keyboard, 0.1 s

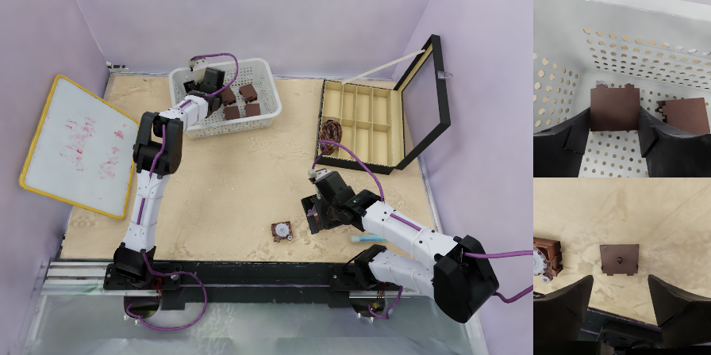R 208 932 345, -16 92 37, 93 1 36, 76. L -187 945 801, -35 57 75, 91 1 42, 58. Camera 975, 4 89 46, 100 -4 0

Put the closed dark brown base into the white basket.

R> f4 w1 k1 l1 x1 L> d1 r5 z12
